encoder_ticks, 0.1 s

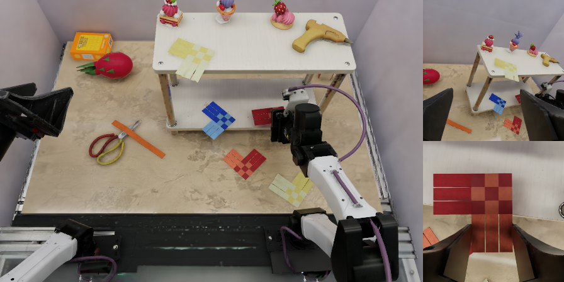R joints 3 59 30 -5 -2 -1, 311 -282 124, 82 7 -57, 9 -100 0, 52. L joints -24 43 91 -42 -3 -19, 176 222 521, 93 -36 9, -37 -86 34, 86. Camera -159 -32 956, 46 -4 -89, -6 -100 1
2083,2723,2394,1988,2029,2041,52,1777,2536,3082,1568,2018,1827,86

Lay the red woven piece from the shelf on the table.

2107,2602,2319,1954,2164,2199,45,1777,2536,3082,1568,2018,1827,86
